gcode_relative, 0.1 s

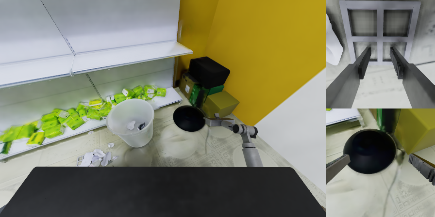R 652 -391 328, 73 1 -68, 2 -100 1, 92. L 27 645 12, -1 0 -100, 20 -98 0, 30. Base. Camera 144 1 1023, 66 0 -75, 0 -100 0

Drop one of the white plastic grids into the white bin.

T2 G91 G1 X0.0 Y0.0 Z0.0 A0.0 B0.0 C0.0 S23.5
